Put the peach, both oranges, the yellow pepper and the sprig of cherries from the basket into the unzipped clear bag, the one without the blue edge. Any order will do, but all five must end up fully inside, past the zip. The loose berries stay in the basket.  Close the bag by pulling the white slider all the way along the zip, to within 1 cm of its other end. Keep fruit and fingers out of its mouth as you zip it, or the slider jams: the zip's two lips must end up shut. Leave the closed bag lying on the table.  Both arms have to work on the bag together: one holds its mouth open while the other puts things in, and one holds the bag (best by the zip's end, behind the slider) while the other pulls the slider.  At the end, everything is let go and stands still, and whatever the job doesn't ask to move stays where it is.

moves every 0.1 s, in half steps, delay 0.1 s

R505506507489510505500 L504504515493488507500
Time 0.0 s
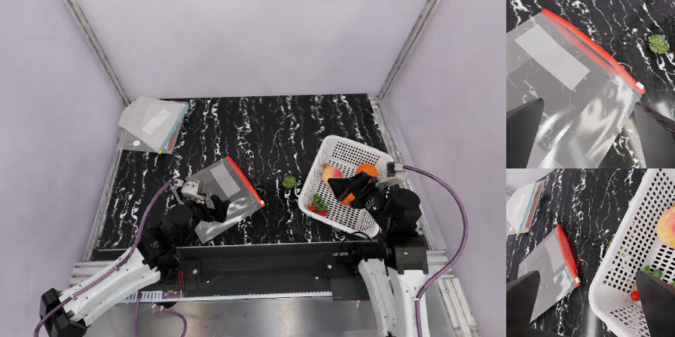C559 R563682349464527589576564512088 L473709347545522586588473461088

R512514514479520509500 L508506529484476514500
R518518520470530512500 L510504546479466520500
R523516525466538514500 L513478556484458514500
R529504524468542514500 L509464562491452511494
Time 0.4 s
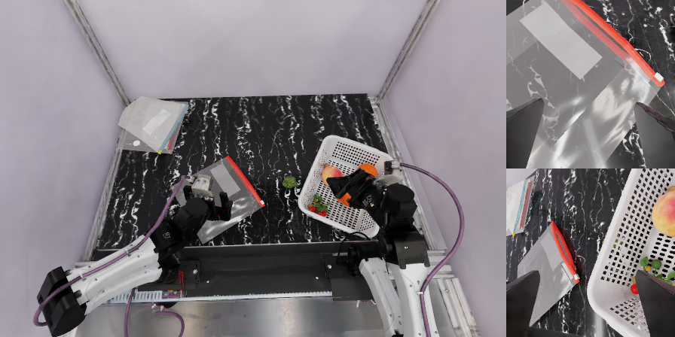C559 R564687350469539587574567497088 L475716350533540585594482472088

R533498524470546516500 L505464559491450511494
R535500525470546516500 L503472557488450515494
R532502522470544516500 L499480554486450518500
R528504522470542516500 L496486550483450520500
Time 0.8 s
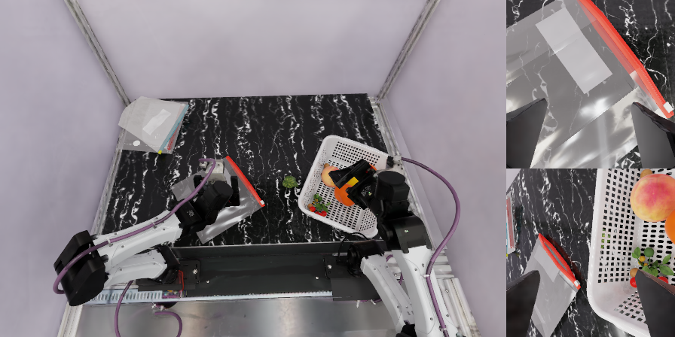C559 R568690354482553583565569470088 L478715359511550586599489493082

R528504520470542516500 L492488547483450522500
R526504519470542514500 L488490545483452524495
R528504518470542514500 L487492543483452526495
R528504518470542514500 L481494542482450528495
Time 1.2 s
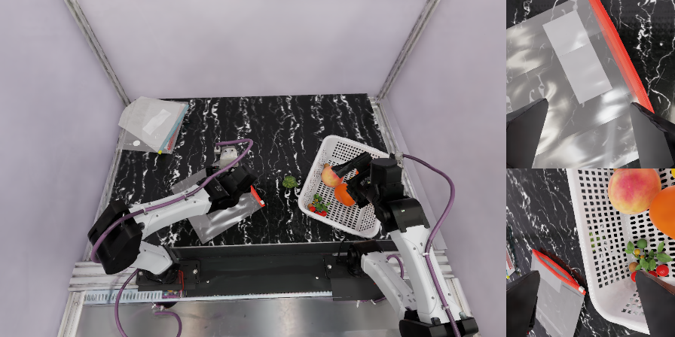C559 R570694357491567574553566447088 L483716366490560579599499513077

R528504518470542514500 L479492540480450530500
R530504518470544514500 L475492535480450532500
R528506516468544514500 L472492531480452534500
R528506516468542514500 L467494522479454536495
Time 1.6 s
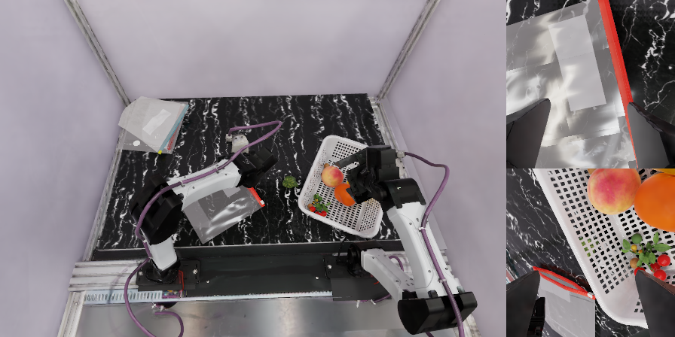C559 R573697361499580560534556425088 L486718375466568565593513535075

R527506513468542514500 L466494514477454537495
R525504509470538512500 L476512511484466532500
R522504505474534511500 L485530510491478527500
R518498502477530509500 L491544507495490522500
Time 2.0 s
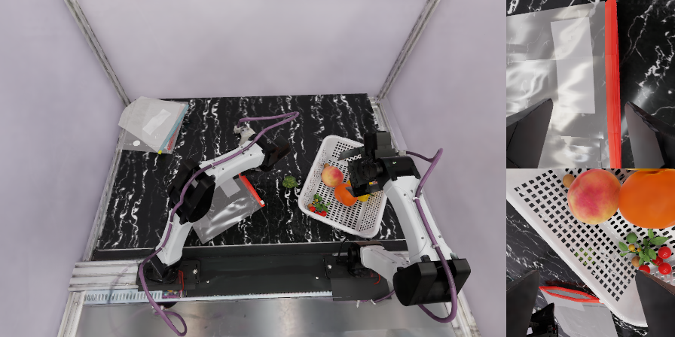C559 R577701364503589545517544412088 L487725378450569552585526547071

R518502504474532511500 L491522507500494516500
R517506506470534512500 L493496509505498511500
R517510508466536516500 L491476509507498507500
R517510506464538518500 L489470509507498507500
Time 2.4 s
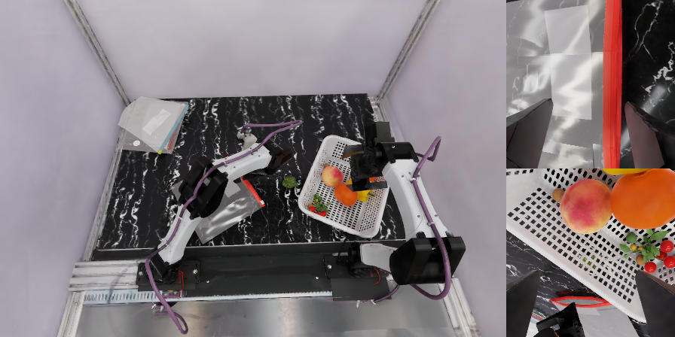C559 R579703366504594533503533406088 L488730378447569550583529547071

R516508504464538518500 L489470509507500507500
R514508502462538517500 L487472506507500507500
R512508498462538517500 L487476504505500509500
R510508497460538517500 L490480503505500507500
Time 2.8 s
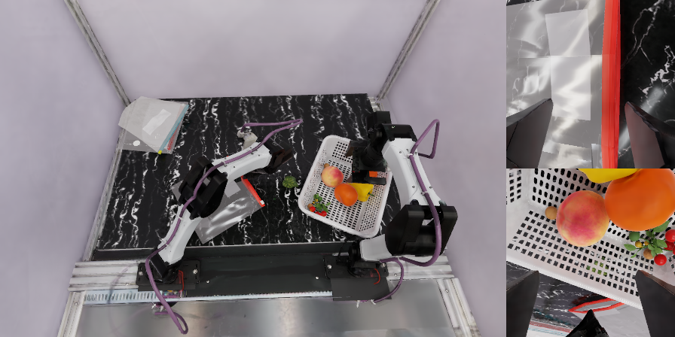C559 R582706370501599514481514403088 L487728379446567551583529548071

R511508493462536517500 L492484503
R509504491464532516500 L494492501
R506500487468528514500 L496496500
R504498486470526512500
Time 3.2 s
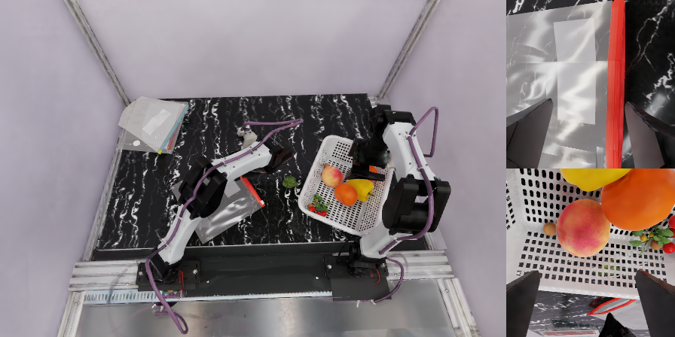C559 R584709373495600500466499406088 L486726379445565552582530549071

R504498486472524513500
R504498486470524512500
R504496484474520511500
R500492482479514507500
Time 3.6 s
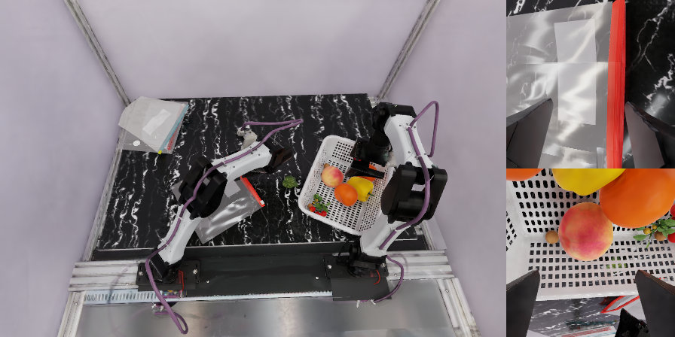C559 R585711374490599493458489410088 L486726379445565552582530549071

R497488477485508504500
R495486475488506502500
R497486477490504503500
R497486479492504503500
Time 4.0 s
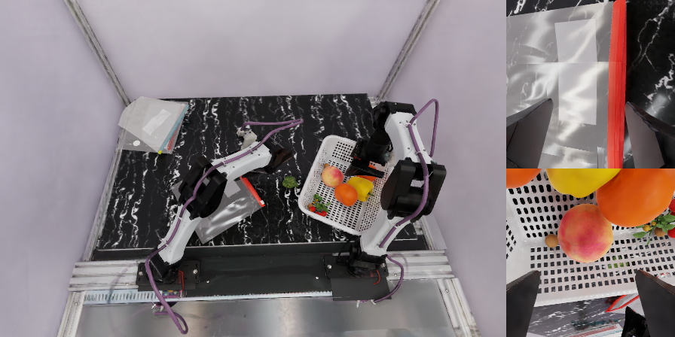C559 R585711374489599490456486411088 L486726379445565552582530549071

R498488482492502503500
R498492486494502501500
R499496490
R501498494
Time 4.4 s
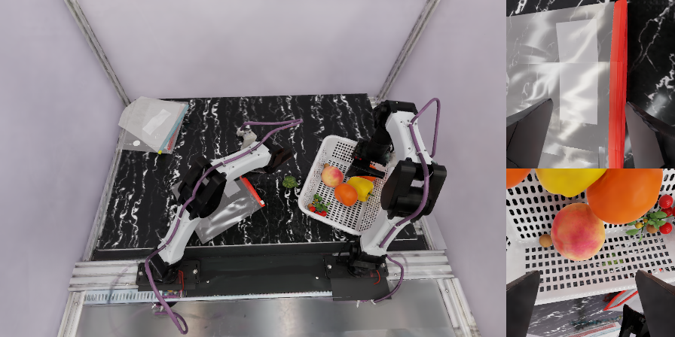C559 R584709371488598487455483412088 L486726379445565552582530549071

hold
hold
hold
hold
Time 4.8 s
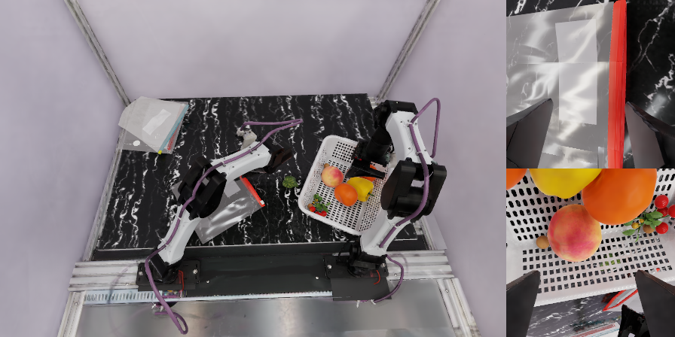C559 R584709371488598486455482413088 L486726379445565553582530549071

R480520514 L502522498
R461540523 L504542499
R461540525 L504542499
R455564525 L502550500498500500500
R459580523 L502558498496500501500
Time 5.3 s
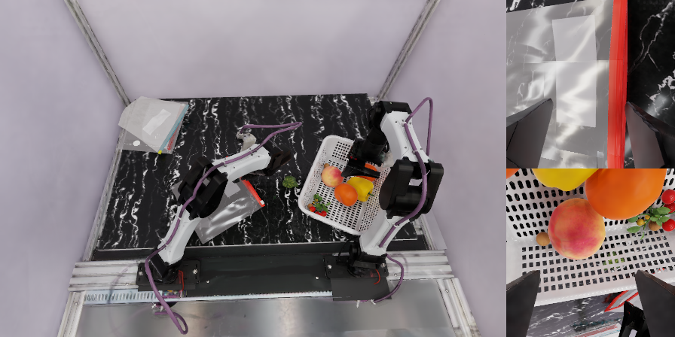C559 R580713374488598487455483413088 L486730379445565553582530549071

R470596518 L487552488491500509500
R478596517 L480538483486500516500
R488576517 L478530483486500516500
R492564515506500499500 L476526483483500522500
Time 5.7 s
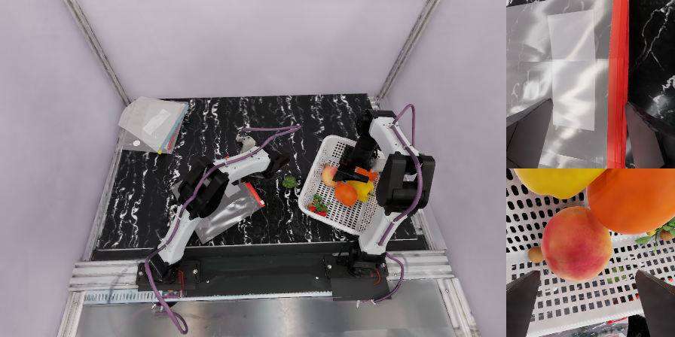C559 R577725374488598485454481413088 L484732378444565552582532548071

R492556513506498499500 L474524481480500528500
R491556507 L474522481478500530500
R491552505 L478516485480500528500
R492546503 L479508489485500524500
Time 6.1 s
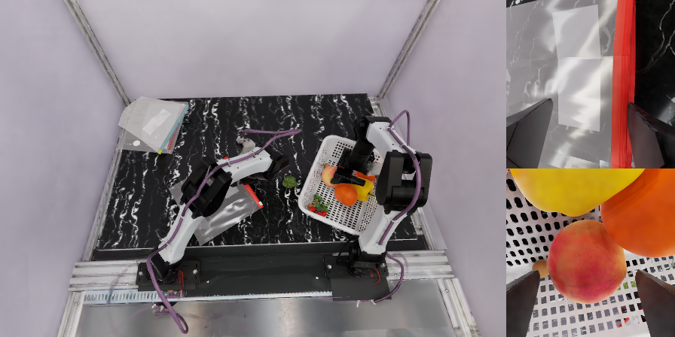C559 R578730376488598487453483413088 L481734375439564547578542546071

R492538503 L483506492490500519500
R492528501 L481506492487500523500
R490522499 L479508491487500527500
R491520495 L477506491484500530500
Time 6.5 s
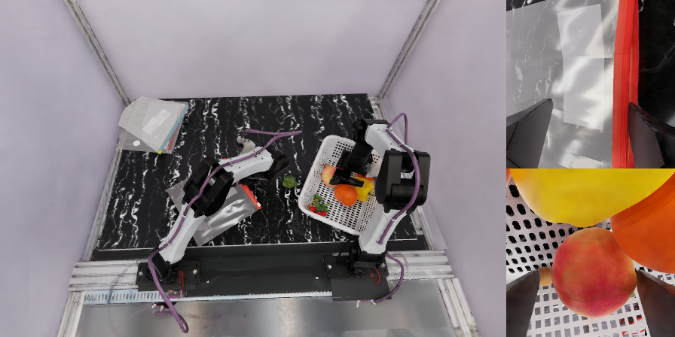C559 R578732377488599489453484413088 L480733374435562544576548544071

R491520493 L473506489482502532500
R491520493 L477504491484502528500
R493516493 L483504494489502523500
R496510498 L486506496492502517500
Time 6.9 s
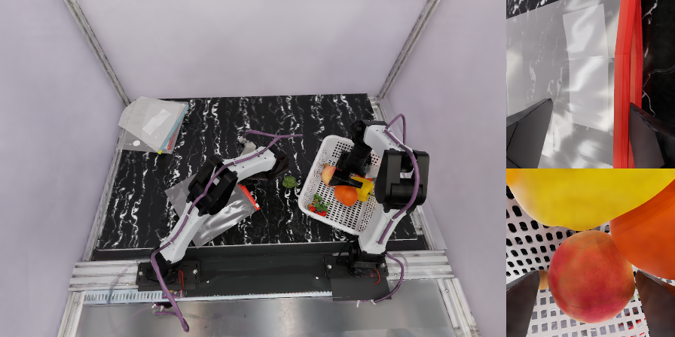C559 R576734376488598487454483413088 L478733373431559541572555542071

R498504500500500500460 L490508499494500515460
R500500500500500500460 L492508501494500513460
R500500500500500500460 L492510501494502513460
R500500500500500500460 L492510499495502509468
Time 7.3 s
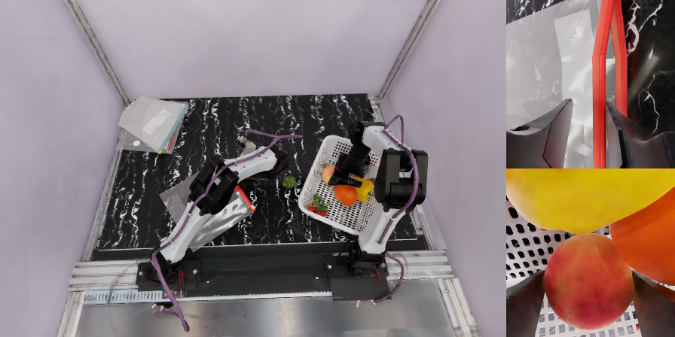C559 R576735376488599487454483413075 L477733373429558541570558541028

R500500498500500500460 L494504497495502507473
R500500498500500500460 L496500500498500504487
hold
hold
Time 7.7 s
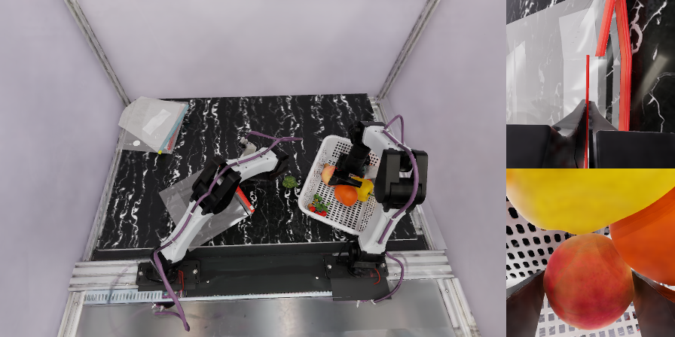C559 R576735376488599487454483413075 L476734372427556540568561540001

hold
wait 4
R500452498 L518476504506508487500
R500406498 L535452506509516477500
R500360500 L549428512514524466500
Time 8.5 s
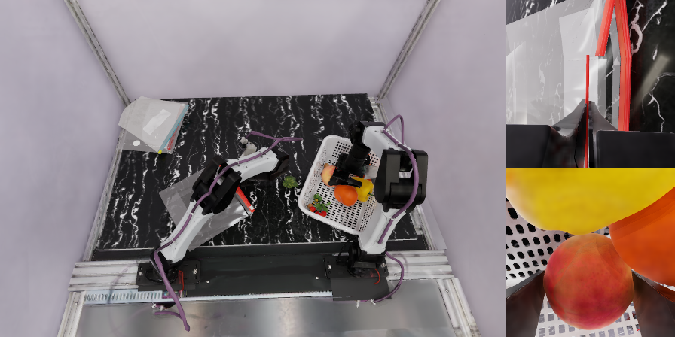C559 R576733375488598486454482413075 L477733373428557541570560539001

R498328504 L559406511517528458500
R481332494507496505490 L563398510518530454500
R464350479507492509490 L563406512516530454500
R449388474506480517490 L560422507511530457500
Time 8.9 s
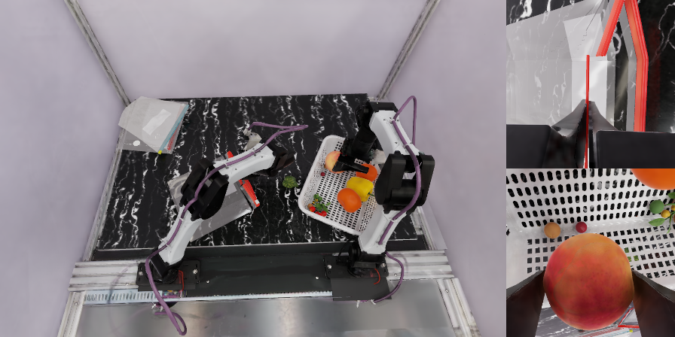C559 R574710379488599492456487411075 L486717376448564557585540533001

R440412478509472527490 L558432505509530457500
R433434486512464534490 L554436505509528463500
R424440493515460538490 L552434504506524465500
R415442500521456539490 L548430504508522469500
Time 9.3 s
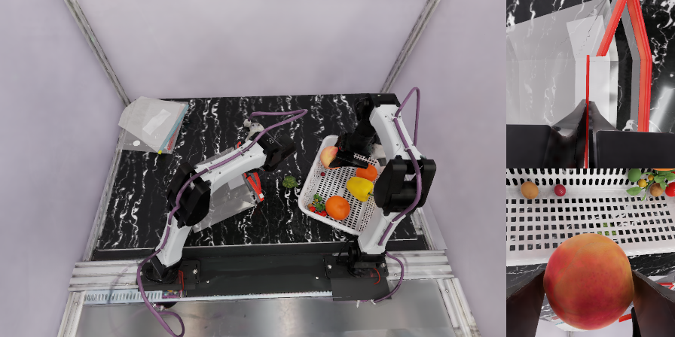C559 R567704377478597491468484407075 L490709377461567564592529526001

R411440505525456541490 L546426504508522467500
R410444509527456542490 L548414504510522465500
R411444515529458544490 L548402506513522461500
R411446519531458544490 L542418505510518465500
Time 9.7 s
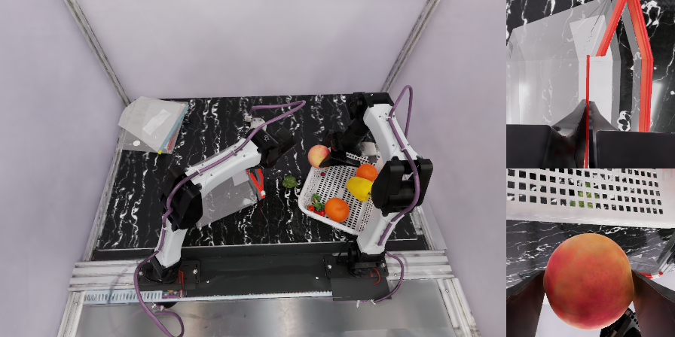C559 R554700376464593491489486402075 L493701378471568567596522519001

R409448521533458544490 L536442504507514473500
R408452523533458544490 L528466501505510478500
R408454525531458546490 L526476503504508482500
R408452527531458546490 L526478503504508482500
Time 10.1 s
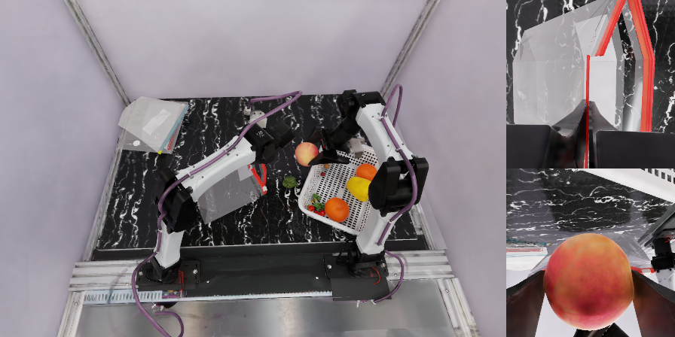C559 R541696376449586491509495401075 L495697378476569569597518517001

R408450527533458546490 L524478503506508483500
R433456522528468538490 L522478503506506483500
R437454518526470535490 L516478502506504487500
R443454517524472535490 L508490499503502492500
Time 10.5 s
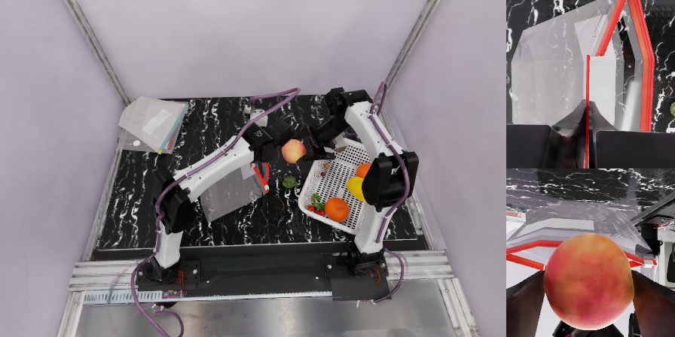C559 R530692377438577488526506404075 L498693378483568571599509514001

R441454519524472533490 L504506499
R452462514521478529490 L502512498
R458462513521482527490 L498512498
R464462514519484525490 L496512498
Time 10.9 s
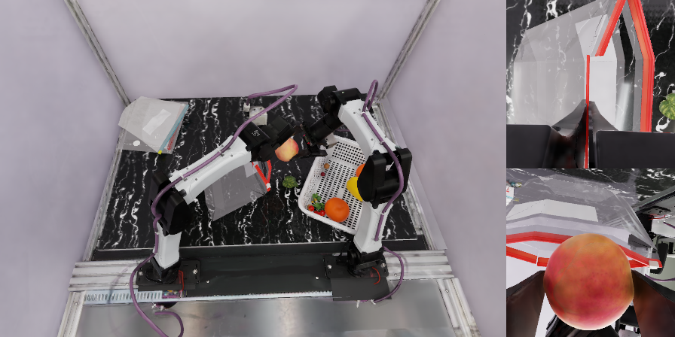C559 R525691378433573486533512406075 L499693378485568572599507514001

R466464516519484525490 L496510498
R466464516517484522490 L496508500
R466466514517486522490 L498506500
R468464514517486522490 L498506500
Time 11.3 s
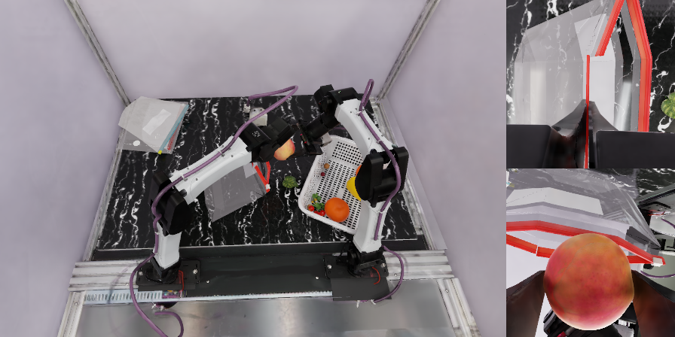C559 R522690378430570484537517409075 L499694378484568571599508514001

R468464512517486522490 L498504500
R472466513516488520490 L498504500
R478468511514490518490 L498504500
R484470512512492516490
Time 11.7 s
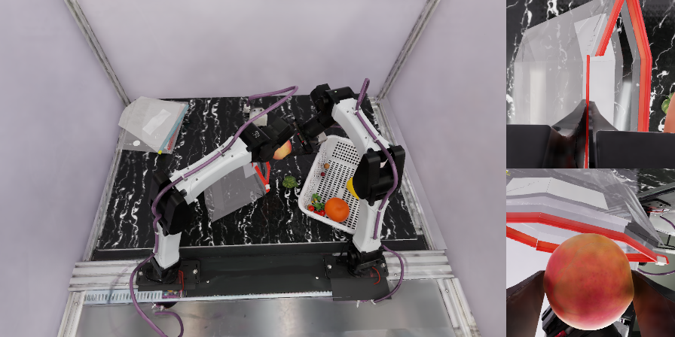C559 R519689378428568483540520411075 L498694378484569571599508514001

R486470512512494516490
R489470511512494514490
R489472509510496513490
R491476509511496511490
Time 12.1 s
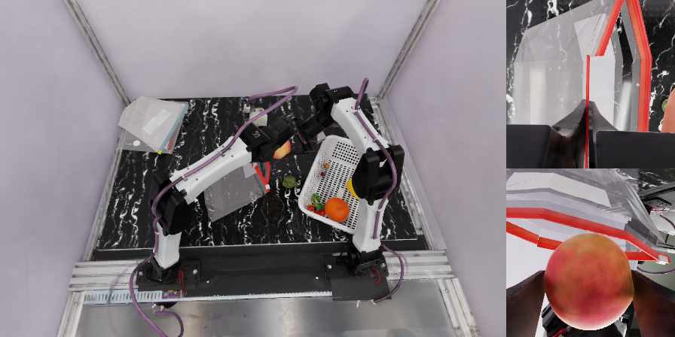C559 R518687379426565484541524412075 L498694378484569571599508514001

R493484507507498509490
R495490505503498504490
R498496504
hold
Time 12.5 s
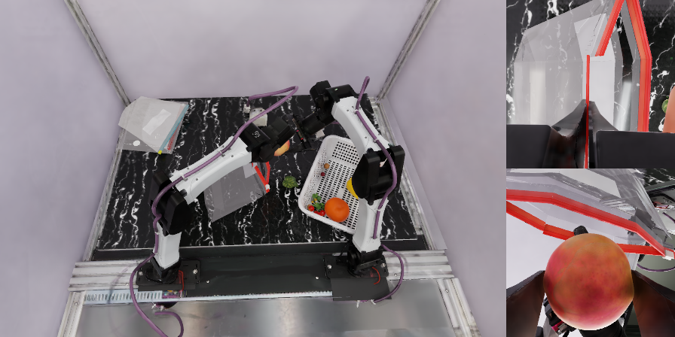C559 R517685380424563485541528413075 L498694378484569571599509514001

R502504498
R502504496
R502504498
R477516487
R451526476
R451526476
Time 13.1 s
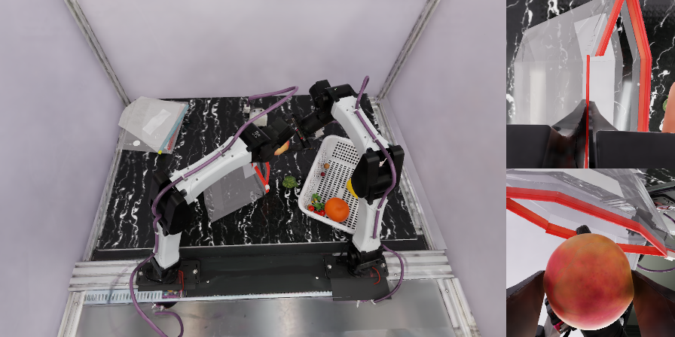C559 R515687379424563483542527413075 L498694378484569571599509514001

R449530476500504498490
R455528486506508501490
R469550492506510501490
R478564497508508501490 L502498502
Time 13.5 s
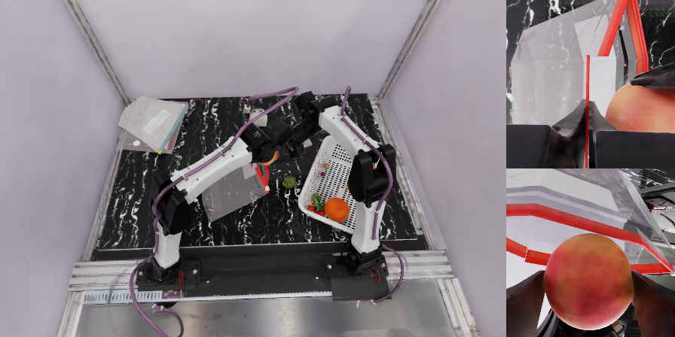C559 R507696374425563480543523413075 L498694378483569570599511514001

R487572504510506501490 L503502504
R493574509512506501490 L503508504
R484570512512506501490 L500520504
R475570509512506499490 L498526502
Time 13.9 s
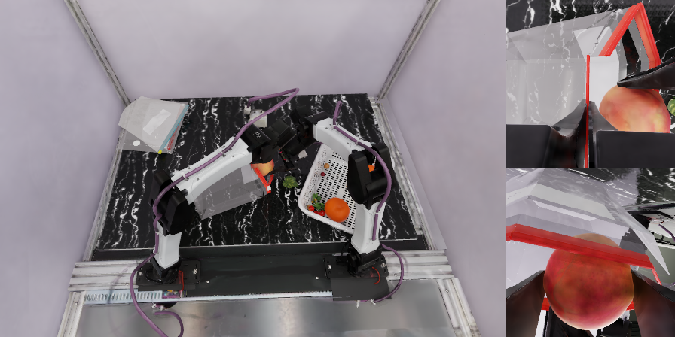C559 R506709373425563480542523412075 L497697377482569570598511514001

R475548509510504499490 L500514504
R465546508506504497490 L501504506505500493500
R461542507504506497490 L503494508507500491500
R461544505503508494490 L499498506507500491500
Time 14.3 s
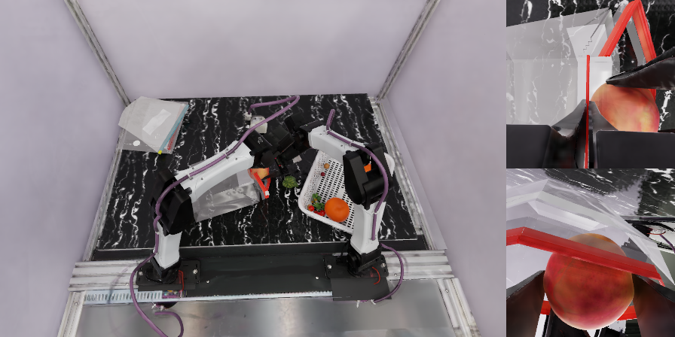C559 R500715372424563481543526413075 L496704377479570569598515514001

R469534502502508496490 L501492504505500489500
R471524506502508498490 L505486507508500487500
R473518509504506500490 L511478507508502483500
R471516508504506500490 L513480508508502483500
